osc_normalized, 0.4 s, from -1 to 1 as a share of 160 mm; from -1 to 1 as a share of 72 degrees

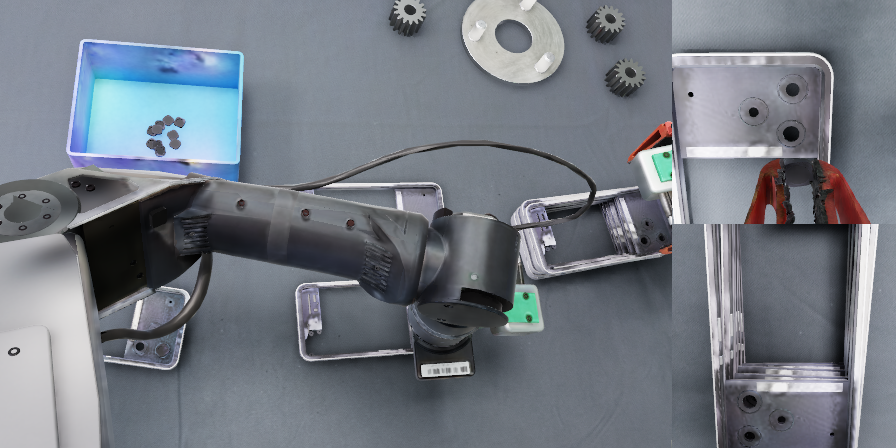R 373 -263 109, -2 19 -98, 100 9 0, 93. L 267 -15 50, 0 -19 -98, -100 3 -1, 9. Camera 163 197 696, 31 -19 -93, -9 -98 17

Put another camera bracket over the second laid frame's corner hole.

[0.000, 0.000, 0.000, 0.000, 0.000, 0.000, -1.00, 0.005, -0.112, -0.115, 0.001, -0.001, 0.015, 1.00]
